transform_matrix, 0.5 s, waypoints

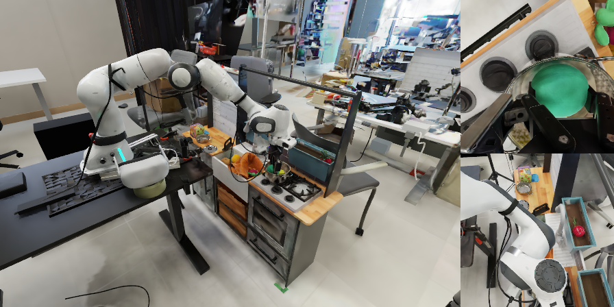R 635 -381 183, -1 0 -100, 49 87 0, 57. Camera -124 -1055 890, 50 69 -52, 81 -59 0
matrix: -0.869 0.494 -0.014 0.635 0.494 0.869 0.004 -0.381 0.015 -0.003 -1.000 0.183; gripper: 0.057

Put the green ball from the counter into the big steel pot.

matrix: -0.868 0.497 -0.006 0.638 0.497 0.868 -0.001 -0.381 0.005 -0.004 -1.000 0.181; gripper: 0.017
